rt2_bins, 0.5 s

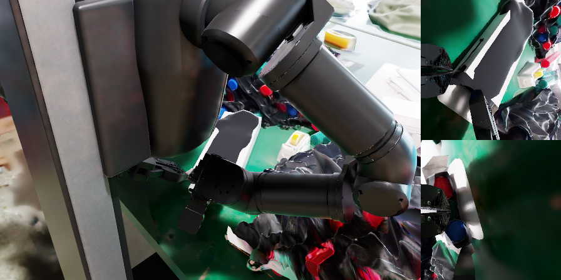R 180 28 30, 55 54 -63, -46 83 31, 0. L 134 91 24, 78 -30 -55, -35 -94 1, 1. Camera -402 -561 716, 57 59 -57, 72 -70 0

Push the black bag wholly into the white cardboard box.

0 122 123 128 129 125 126 255 127 127 128 127 129 127 255
